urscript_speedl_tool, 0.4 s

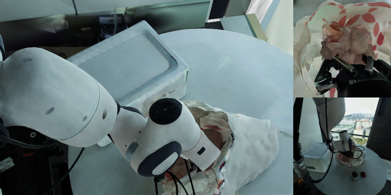R 169 826 254, 39 92 -3, 7 1 100, 88. Camera 890, 0 86 50, 100 0 0

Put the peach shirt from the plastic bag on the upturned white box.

speedl(in_tool([-0.001, 0.001, 0.001, 0.00, 0.00, 0.00]), a=5)
rq_move(115)
